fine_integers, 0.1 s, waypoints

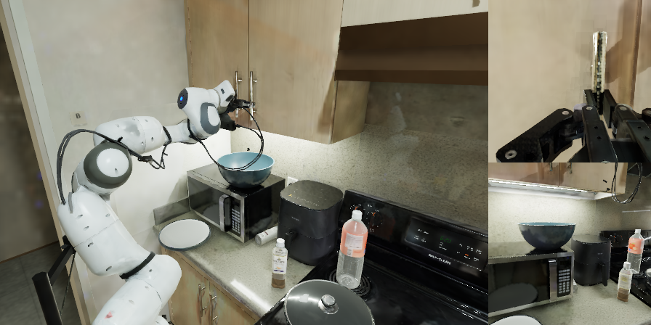R 681 216 702, 99 -8 -15, 8 100 -1, 13. Camera -232 -530 858, 71 61 -33, 65 -76 0
68142,21576,70176,658,17179,-668,1298

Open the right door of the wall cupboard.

66197,21244,70279,713,17155,-687,1
